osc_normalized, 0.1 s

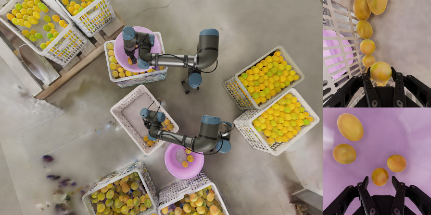R 443 -627 346, 16 6 -99, -18 98 3, 75. L 419 -52 68, -25 47 -85, 21 -83 -52, 62. Camera 403 -102 1473, -4 -7 -100, -93 37 1

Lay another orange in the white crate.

[0.006, -0.001, -0.018, 0.000, 0.000, 0.000, -0.72, -0.008, 0.012, -0.027, 0.000, 0.000, 0.000, 0.50]
